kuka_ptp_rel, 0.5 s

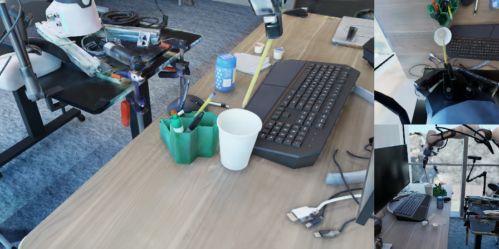R joints -15 42 -6 -67 11 122 -28, 774 -241 301, 25 2 -97, -6 100 1, 7. Camera 914 -705 476, -43 66 -61, 84 54 0

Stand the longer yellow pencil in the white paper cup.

PTP_REL {A1 -0.18, A2 5.32, A3 0.77, A4 -3.25, A5 0.78, A6 8.36, A7 -1.23}
GRIP(0.0)
